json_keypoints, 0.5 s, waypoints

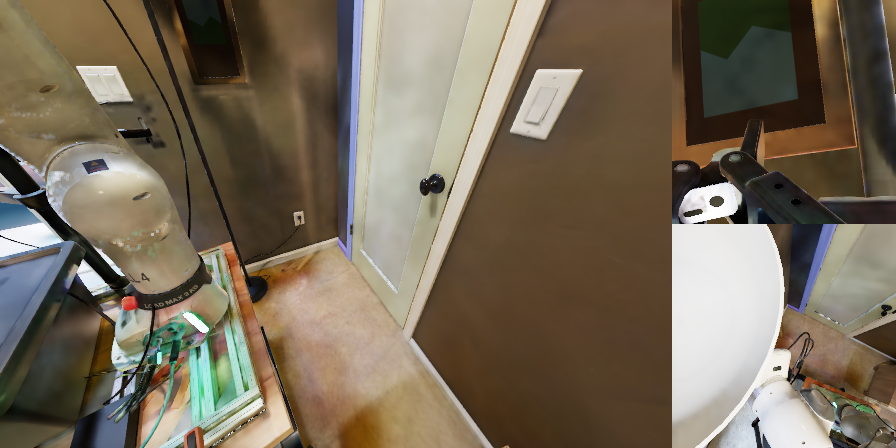R 666 -151 1496, 76 -38 -53, 49 87 8, 72. Camera -419 -138 1221, 69 -41 -59, -52 -85 -1
{"arm": {"points": [575.7, -105.1, 1559.8, 643.8, -190.9, 1492.7, 689.1, -111.5, 1499.8]}}

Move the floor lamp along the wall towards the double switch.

{"arm": {"points": [579.7, -99.4, 1506.6, 641.3, -184.9, 1433.0, 688.1, -105.7, 1437.7]}}
